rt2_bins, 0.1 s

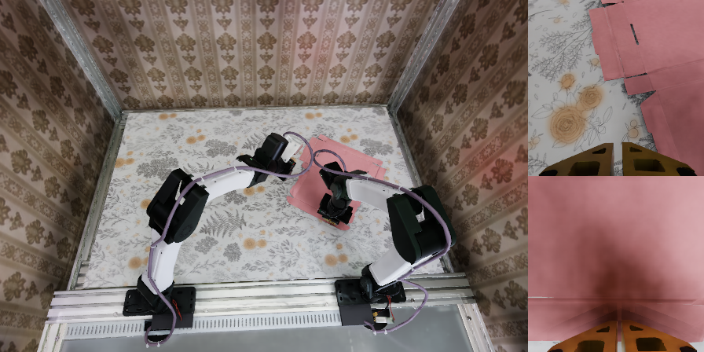R 233 -227 14, 0 1 -100, -53 -85 -1, 0. L 408 -93 106, 53 -52 -67, -70 -71 -1, 0. Camera -146 25 935, 52 -3 -86, -5 -100 1

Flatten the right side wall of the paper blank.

0 128 128 128 128 128 128 255 129 128 128 128 128 128 255
